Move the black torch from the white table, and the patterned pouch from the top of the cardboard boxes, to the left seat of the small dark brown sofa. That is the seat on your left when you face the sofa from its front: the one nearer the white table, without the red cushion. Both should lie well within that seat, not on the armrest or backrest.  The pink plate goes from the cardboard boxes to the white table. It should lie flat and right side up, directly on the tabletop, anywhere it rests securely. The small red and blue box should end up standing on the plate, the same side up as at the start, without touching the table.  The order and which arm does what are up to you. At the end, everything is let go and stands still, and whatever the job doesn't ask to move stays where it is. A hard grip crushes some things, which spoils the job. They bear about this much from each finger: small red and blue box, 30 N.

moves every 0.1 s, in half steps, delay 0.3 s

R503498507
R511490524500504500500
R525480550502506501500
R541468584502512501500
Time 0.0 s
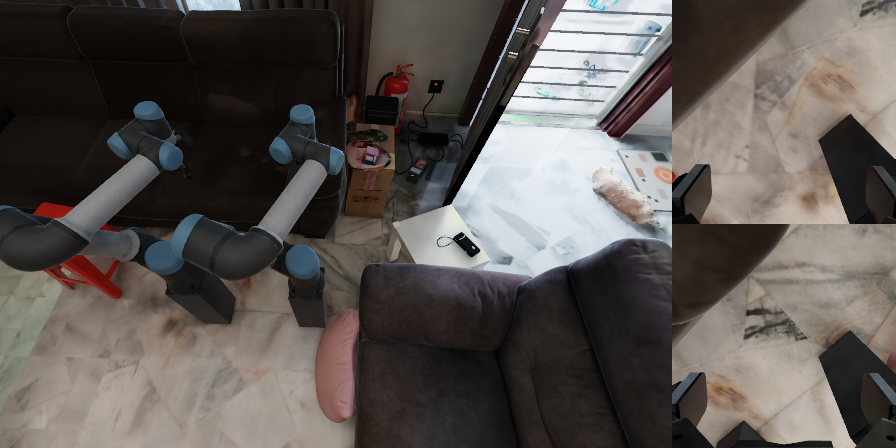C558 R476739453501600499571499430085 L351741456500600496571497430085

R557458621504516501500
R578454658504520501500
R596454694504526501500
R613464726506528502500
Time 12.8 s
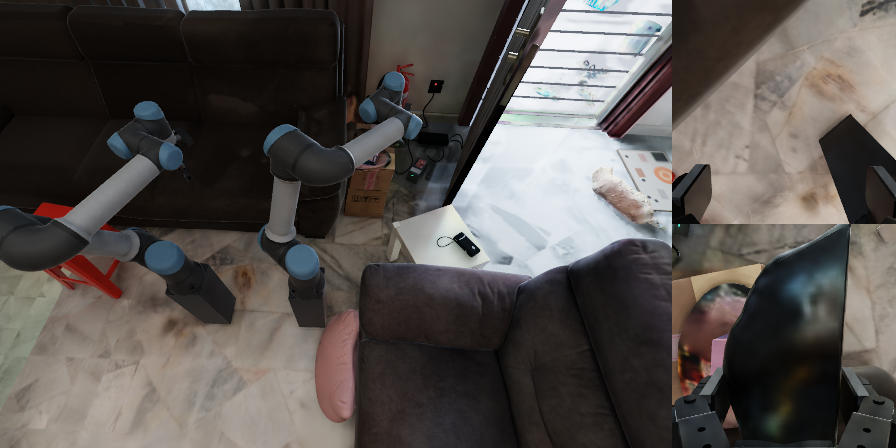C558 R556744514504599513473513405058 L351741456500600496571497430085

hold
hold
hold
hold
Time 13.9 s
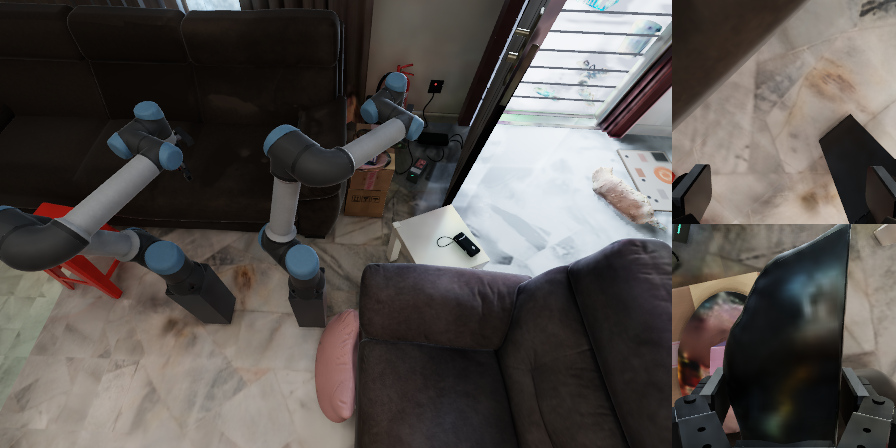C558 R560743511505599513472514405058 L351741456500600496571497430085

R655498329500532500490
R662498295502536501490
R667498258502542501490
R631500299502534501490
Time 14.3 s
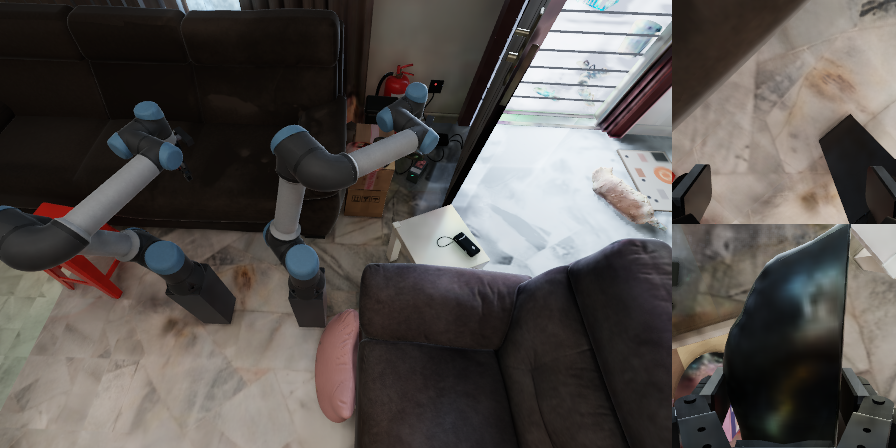C558 R578743494507599512460513409058 L351741456500600496571497430085

R639500254500540500490
R598500313500530500490
R606500261500536500490
R606500206500544500490
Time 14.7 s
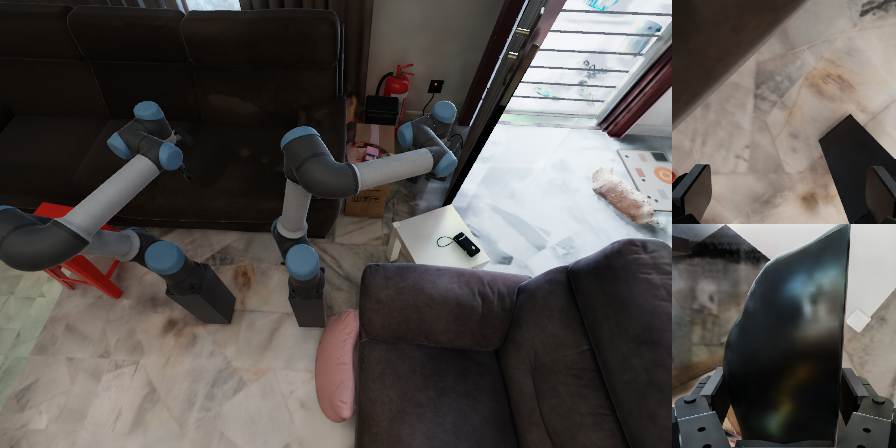C558 R597743468508599511446513417058 L351741456500600496571497430085

R582500253500538500490
R576500204500544500490
R549500279500534500490
R540502230500540500490
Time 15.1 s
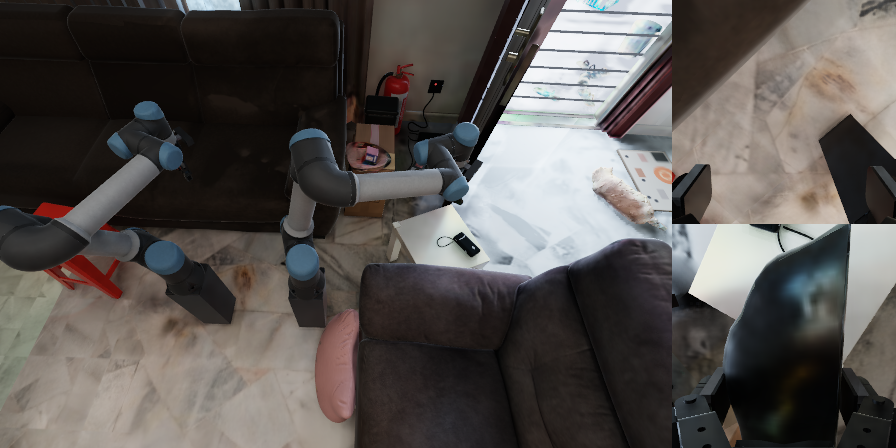C558 R611743440509599509434513426058 L351741456500600496571497430085

R523502296500530500490
R512502240501540498490
R492502194501546498490
R489502247501540498490
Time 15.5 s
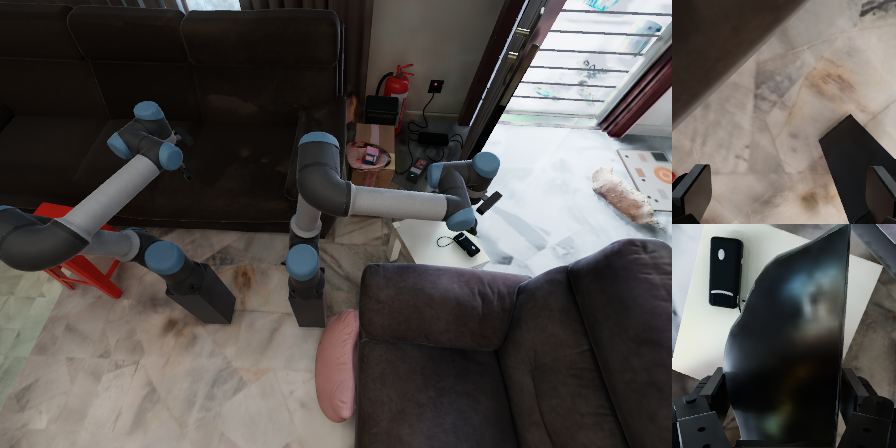C558 R618743409511599507423513438058 L351741456500600496571497430085

R465502212501544498490
R467502290500534500490
R445504259500538500490
R421504236500544500490
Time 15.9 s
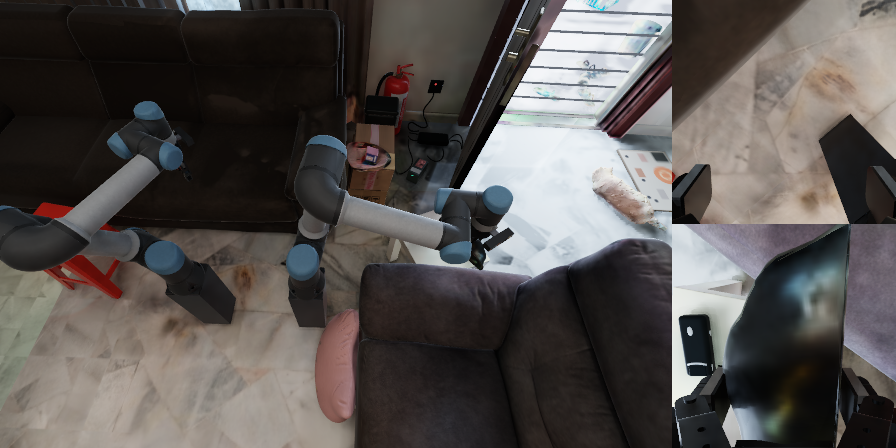C558 R619743377512599506413513452058 L351741456500600496571497430085

R432504286502536501490
R409504269501540498490
R392506270501540498490
R373506267501544498490
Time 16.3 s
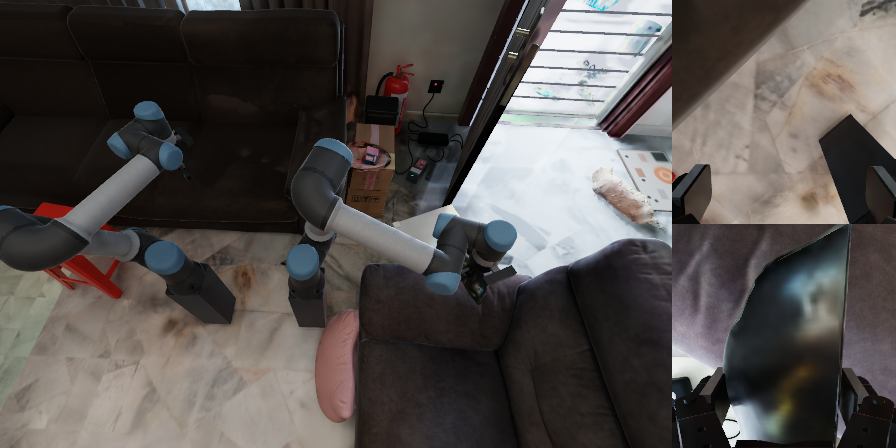C558 R613744348513599503407513467058 L351741456500600496571497430085

R396504320501534498490
R391504334500532500490
R395504353500530500490
R397504366500528500490
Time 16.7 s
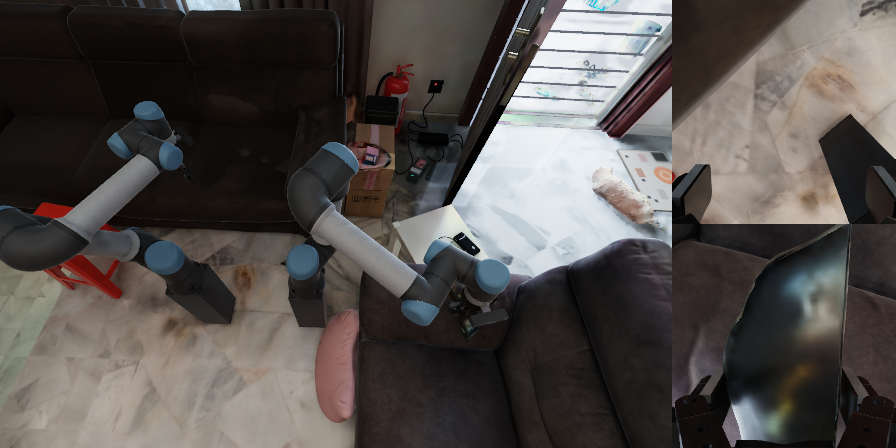C558 R601744320513599502402513483058 L351741456500600496571497430085

R405504386500524500490
R426504416500518500490
R451504447501512498490
R472502470501508498490
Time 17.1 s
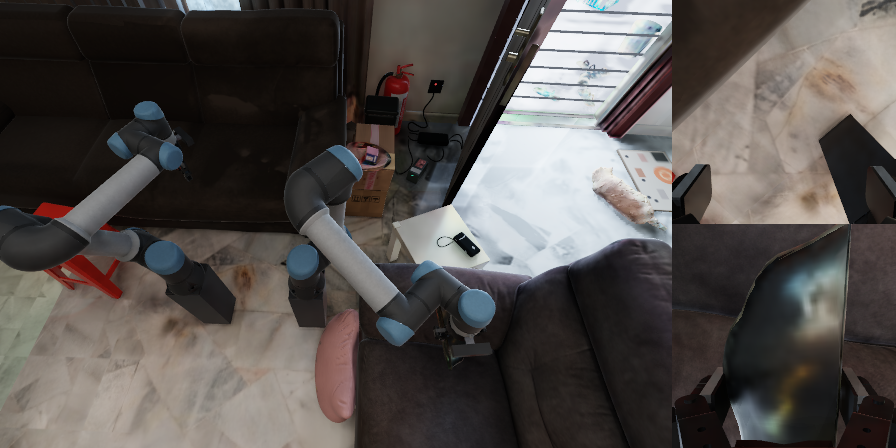C558 R588745301513599500401513496058 L351741456500600496571497430085

R487502484
R494500494
hold
hold
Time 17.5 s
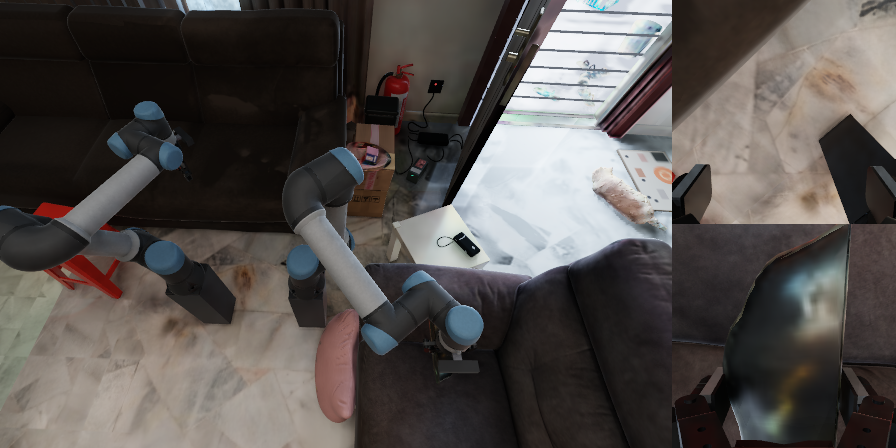C558 R581745293514599499401514502058 L351741456500600496571497430085

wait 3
R510506488
R533526457
R568556411
R605596361
R637640322
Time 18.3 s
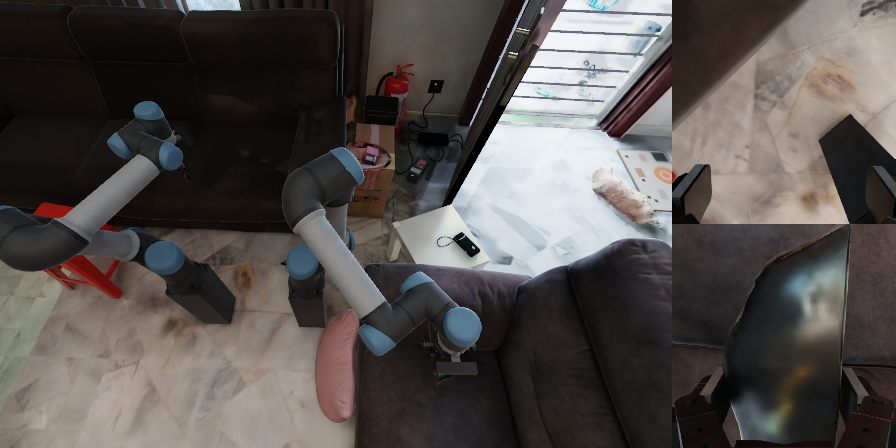C558 R581745292514599499401514503058 L351741456500600496571497430085

R616624351
R625658341
R625686341
R599654374
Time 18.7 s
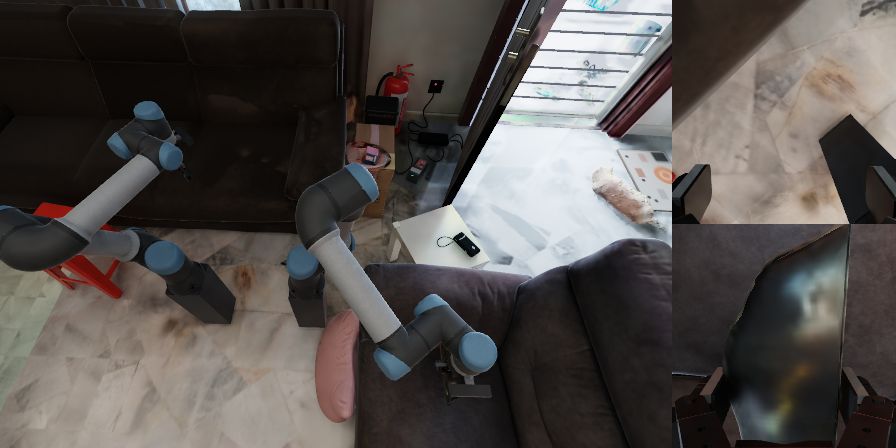C558 R591755278514599499401514503058 L351741456500600496571497430085

R597672377
R586668394
R570646414
R551608440
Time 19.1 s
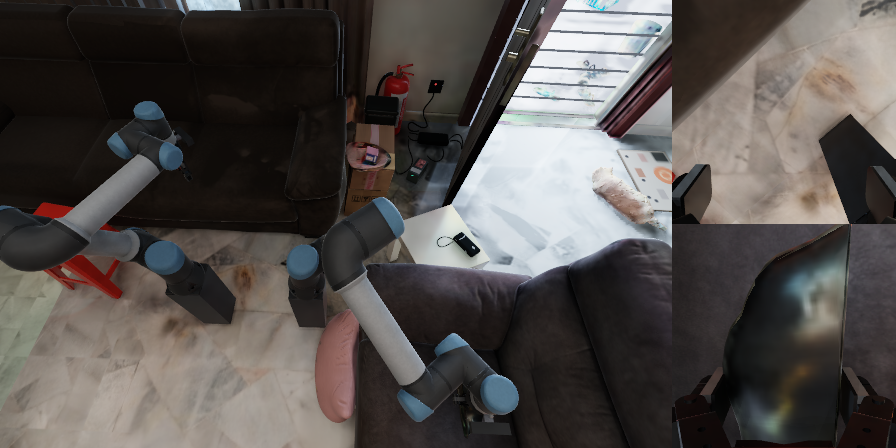C558 R605774260514599499401514503058 L351741456500600496571497430085

R533570464
R519540482
R511520490
R508510495
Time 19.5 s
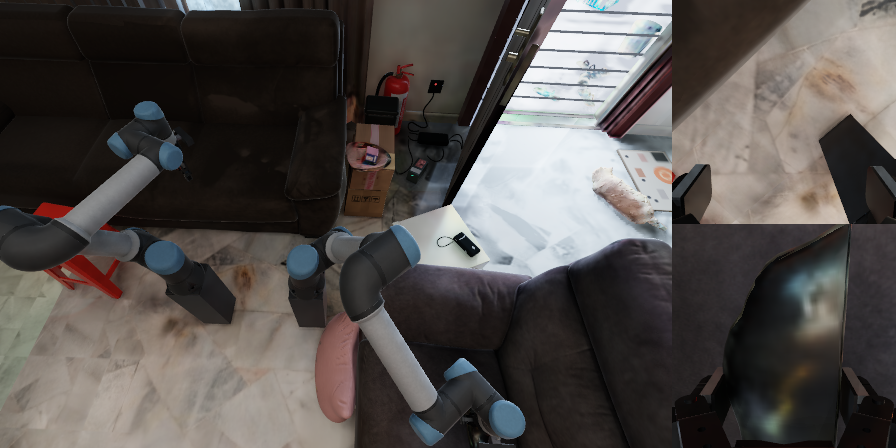C558 R613790249514599499401514503058 L351741456500600496571497430085

R506506499
hold
hold
hold
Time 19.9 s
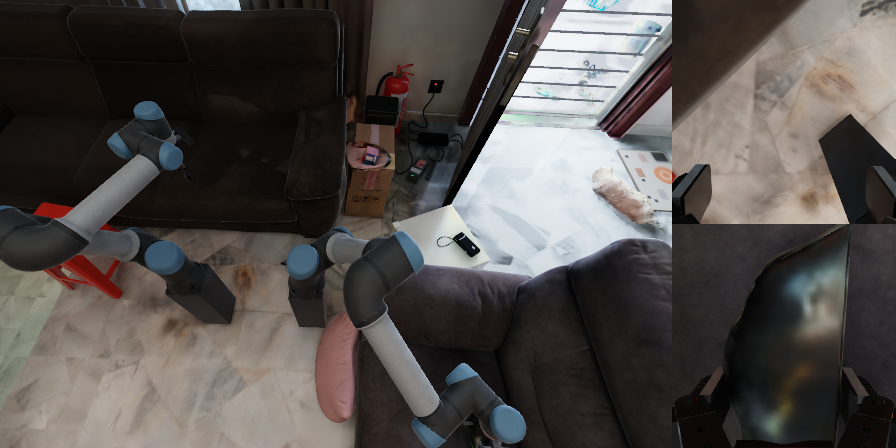C558 R615794248514599499401514503058 L351741456500600496571497430085

R497496501
R497496501
R497496501
R497496501
R497496501
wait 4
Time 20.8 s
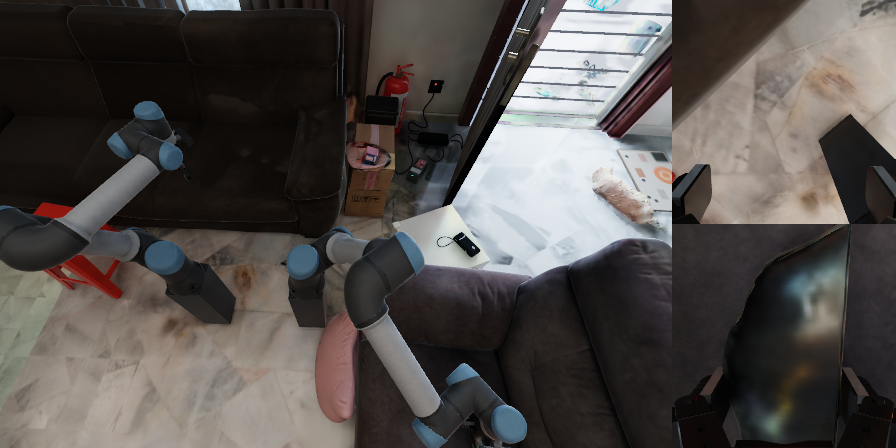C558 R615794248514599499401514503058 L351741456500600496571497430085

R498504499
R500506500
R500508500
R501508498
R501510498
R501512498
R500514500
R500516500
R500516500
R500518500
R500518500
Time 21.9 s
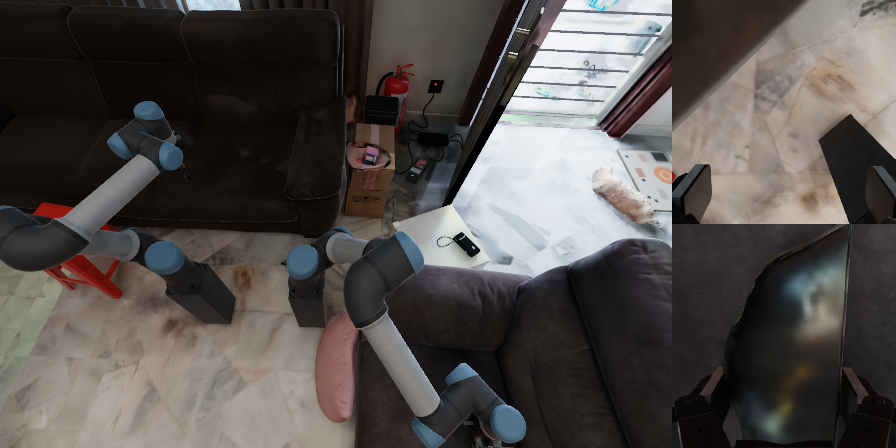C558 R615794248514599499401514503058 L351741456500600496571497430085

R500518500
R500518500
R500518500
R500518500
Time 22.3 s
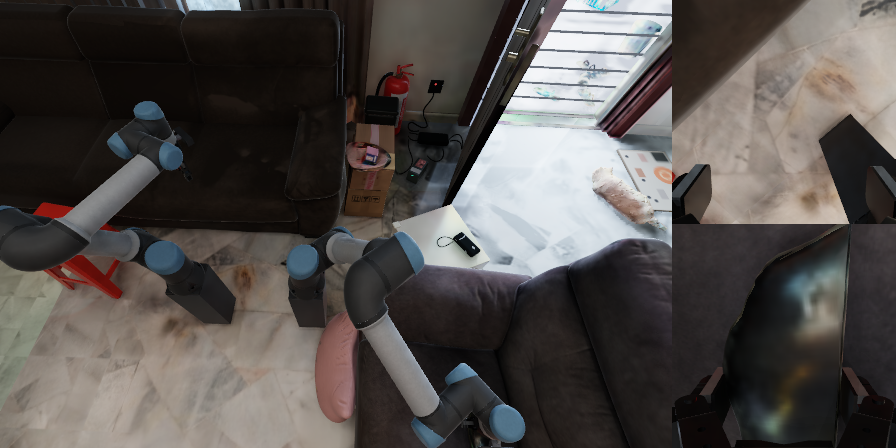C558 R615795248514599499401514503058 L351741456500600496571497430085

R500520500
R500520500
R503520499
R503518499
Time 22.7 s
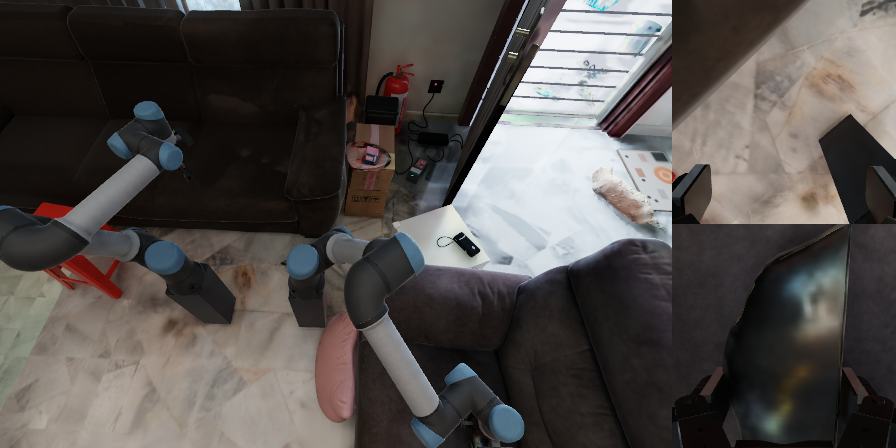C558 R615796248514599499401514503058 L351741456500600496571497430085

R503518499
R502518501
R500518500
R500518500
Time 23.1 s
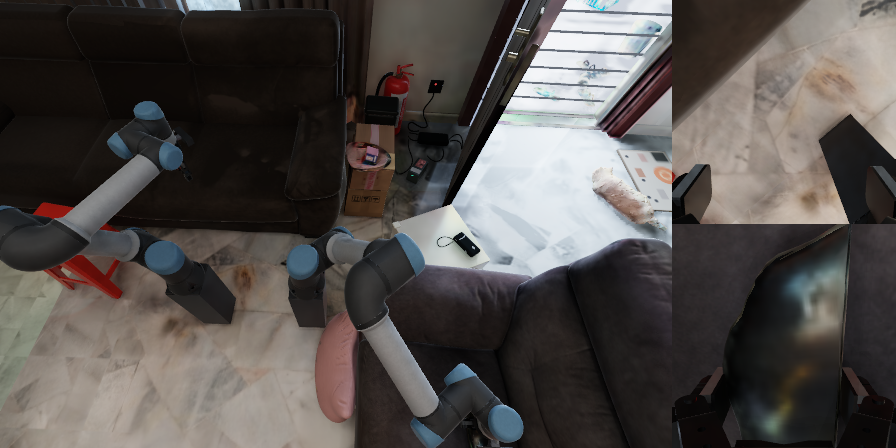C558 R615797248514599499401514503058 L351741456500600496571497430085

R502518501
R502518501
R500500500
hold
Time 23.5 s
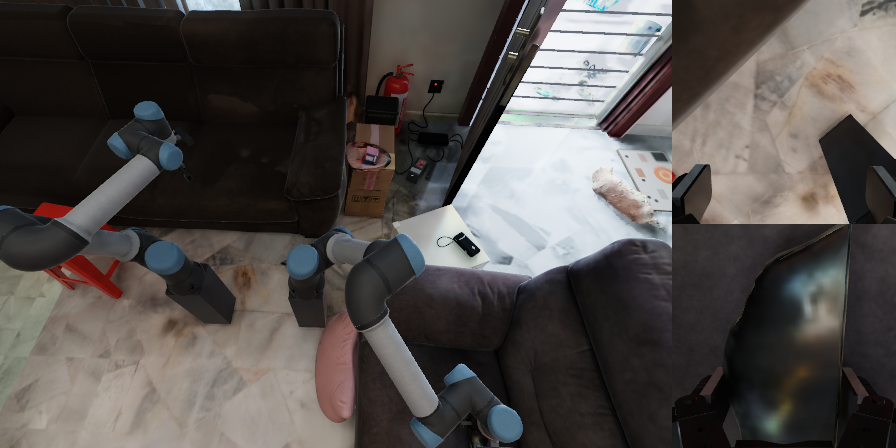C558 R615798248514599499401514503058 L351741456500600496571497430085

hold
hold
hold
hold
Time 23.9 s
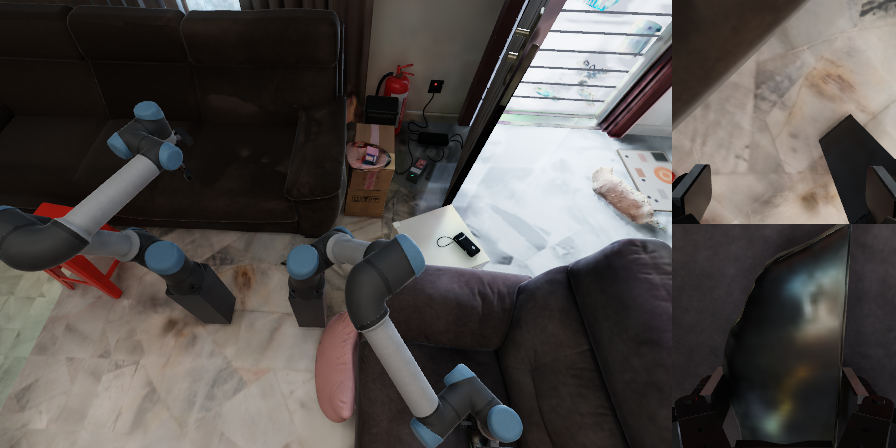C558 R615798248514599499401514503058 L351741456500600496571497430085

hold
hold
hold
hold
